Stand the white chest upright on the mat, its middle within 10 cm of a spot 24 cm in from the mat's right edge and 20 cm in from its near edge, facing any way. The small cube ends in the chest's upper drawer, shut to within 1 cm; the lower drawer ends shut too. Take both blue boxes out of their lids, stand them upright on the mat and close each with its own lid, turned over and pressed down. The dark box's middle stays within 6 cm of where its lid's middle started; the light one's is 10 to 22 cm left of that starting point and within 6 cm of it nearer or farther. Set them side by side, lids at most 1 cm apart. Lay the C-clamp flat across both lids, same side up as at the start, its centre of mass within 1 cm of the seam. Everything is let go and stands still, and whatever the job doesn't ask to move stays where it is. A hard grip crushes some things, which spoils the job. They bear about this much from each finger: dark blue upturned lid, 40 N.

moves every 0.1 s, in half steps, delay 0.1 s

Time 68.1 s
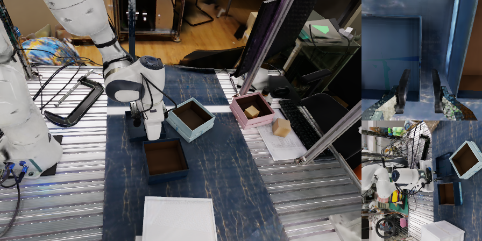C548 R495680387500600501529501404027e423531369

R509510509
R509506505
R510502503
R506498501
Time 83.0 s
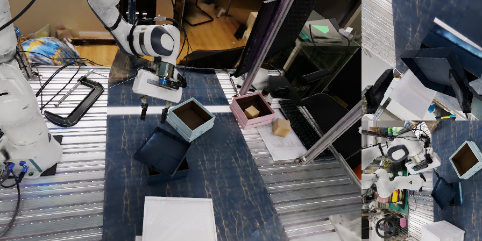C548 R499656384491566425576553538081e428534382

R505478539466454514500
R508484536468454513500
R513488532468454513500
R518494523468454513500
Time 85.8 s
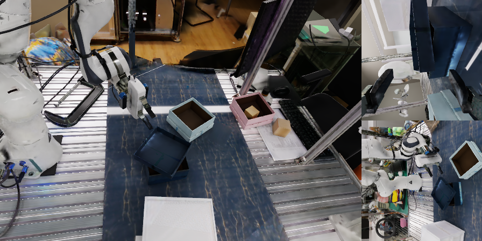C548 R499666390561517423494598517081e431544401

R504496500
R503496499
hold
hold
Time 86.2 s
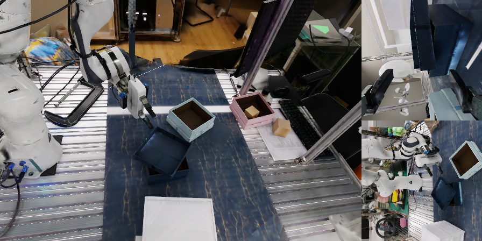C548 R499666390562517423495598517081e431544402

hold
hold
R505500494
R511500488
R521502477
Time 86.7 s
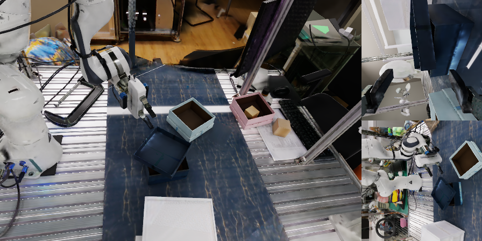C548 R500666390562517423496598518081e431544401

R526504466
R530504459
R529506452
R522508457
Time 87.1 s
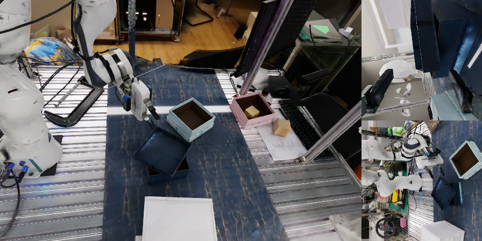C548 R504665387562516423496598518081e432544401

R514508464
R506506476
R500506487
R497502492
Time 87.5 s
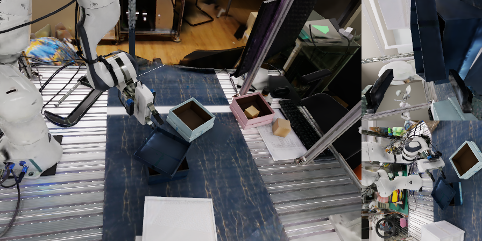C548 R507666383562516423496598518081e434544399

R497498494
R497490494
R494482495
R494480495
R494478495
R493482492498500504494
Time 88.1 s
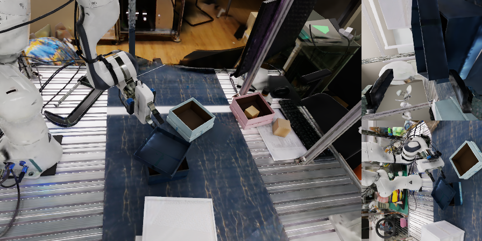C548 R507665383562517423497598519081e433543398

R493488492498500504494
R493492492497500505489
R495494493497500505489
R495496493497500505489
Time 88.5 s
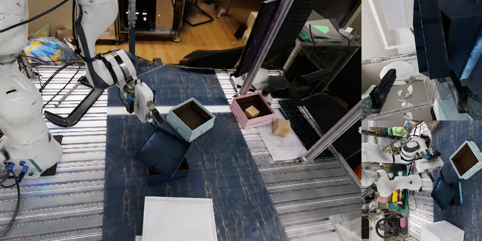C548 R507663383562517423497598520070e432542397

R495496493497500505489
R497496494497500505489
R497496496498500504489
R499498497499500502489
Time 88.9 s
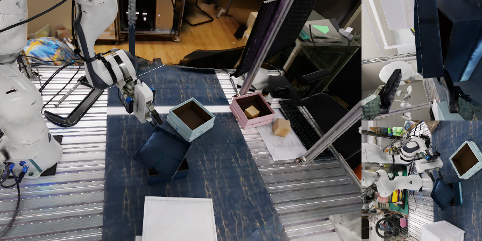C548 R506663382562517423495598519054e432542397

R500500500500500500489
R500500500500500500489
R499500502500500500489
R502500501498500499489
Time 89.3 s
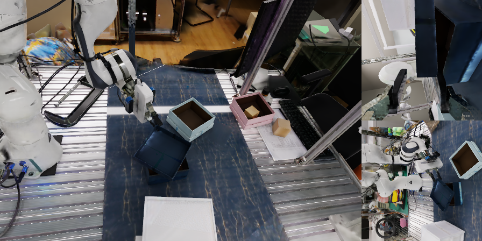C548 R506663382561518423495598519038e432541396

R502500501498500499489
R502500501498500499489
R500500500498500499489
R500500500498500499494
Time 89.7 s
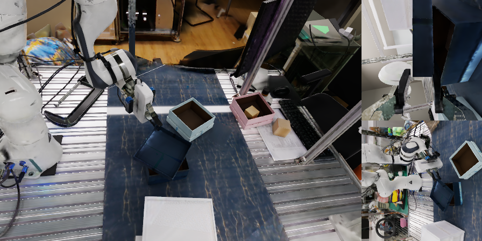C548 R506663382561518423495598519028e432541396

R500500500498500499494
R500484500498500499494
R500468500496500500505
R499432502491500500500
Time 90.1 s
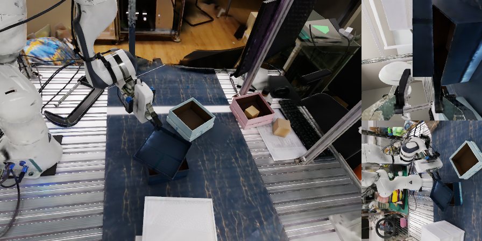C548 R506662382561517423495598518028e431541395

R499398502488500501500
R495376502488500501500
R488366501488500501500
R485386499492500503500
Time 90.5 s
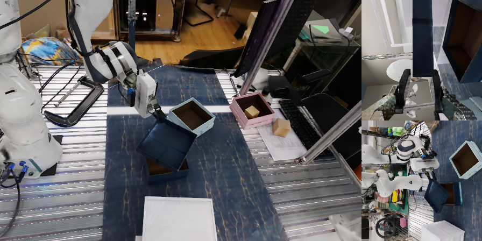C548 R508649382562511422495599510028e427537391

R481412497495500502500
R481450497
R483478498
R486496502528506467500
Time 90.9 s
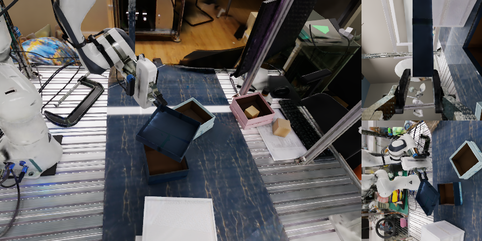C548 R508636382562508422495600507028e419532382

R489502503556510432500
R491502504578512403500
R492502503588514390500
R494500503591514385500
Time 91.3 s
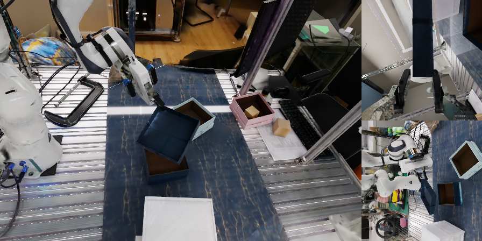C548 R507635382562508422528591532028e418532381

R495500504593514382500
R496498503594514380500
R498500504592514383500
R498500504568510413500
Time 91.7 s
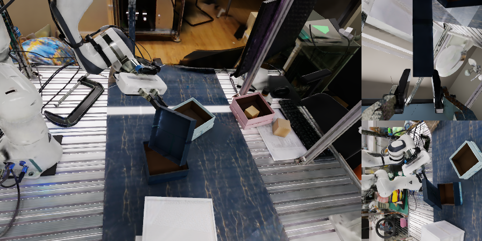C548 R506636381561508422571537560028e418532381

R500500504568510413500
R500502504574510405500
R500502504586512391500
R500504504589512386500
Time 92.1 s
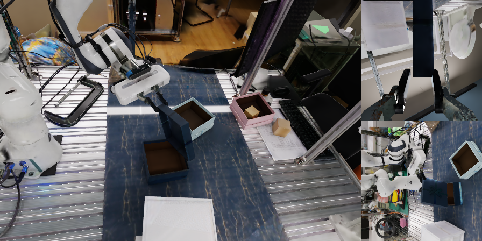C548 R506635382561509422578477558028e418532381

R501504503590514382500
R501506503593514382500
R503508504593514382500
R503508504593516382500
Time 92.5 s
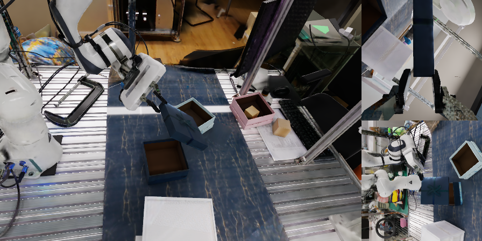C548 R506635382562509422547416527028e418532382

R497524496566512417500
R493538487539510455500
R484562474519506485500
R479582462512506499500
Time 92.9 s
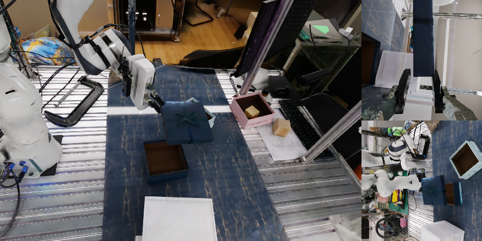C548 R506636381563509423510401497028e419532382

R479584462510504503500
R481582463509504505500
R485574468507502504500
R490566472507502504500
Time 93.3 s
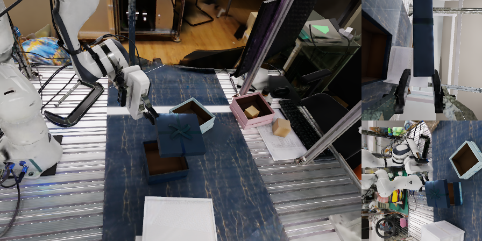C548 R502646375561513422513401494028e422533385

R494556477506502501500
R499550481506500501500
R502538488
R502534488
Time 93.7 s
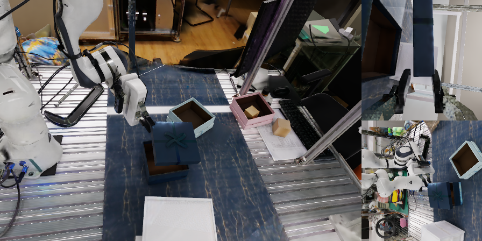C548 R499652372561515422516401493028e425535387

R502532488505502498500
R502532488507502499500
R503534486507502499500
R503534486507500499500
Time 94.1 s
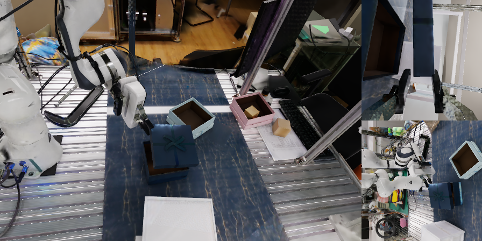C548 R498654371560516422517402493028e426535388

R503532486
R504528488
R505524491
R505520494
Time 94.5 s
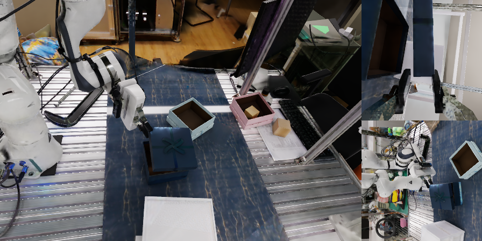C548 R498656370561517422518402493028e427536388

R507518495
R506518497505502498500
R505516496
R505510498
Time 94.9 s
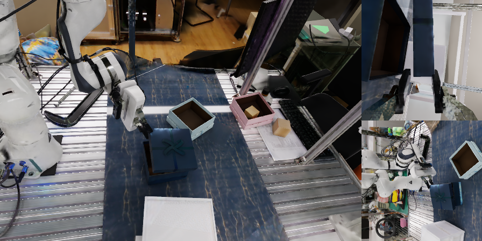C548 R498658369560518422517402491028e427536388

R506506501
R505502503
R504500505
R504498505
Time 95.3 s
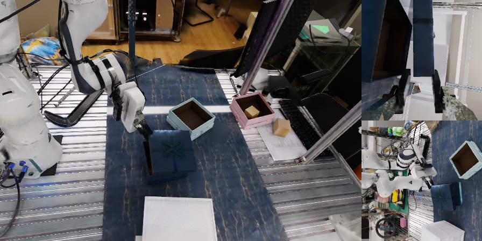C548 R498659369560518422517402490028e428537389

hold
hold
hold
hold
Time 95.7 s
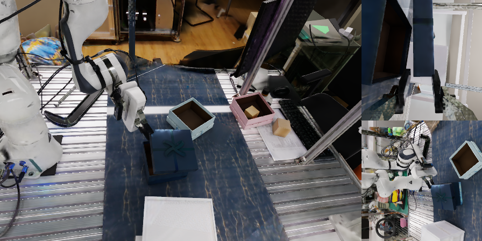C548 R499659369560518422516402490028e428537389

hold
R496506498498500499500
R497512496
R495522493498496499500
R495532493497494496500
R497532494497492496500
R497530494497494496500
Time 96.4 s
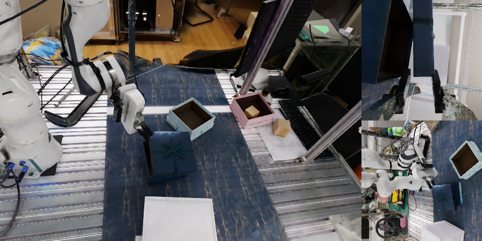C548 R498662368561517423517402492028e430538391

R497520496
R500508500
R501500507
R501496512
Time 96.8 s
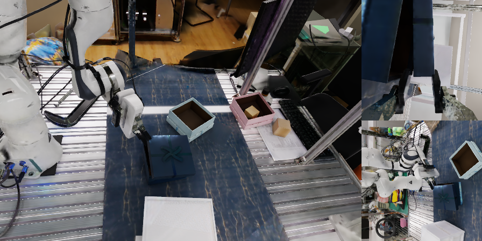C548 R498665367562516423517402493028e433541394

R498496517
R495496522
R492496525
R486496527
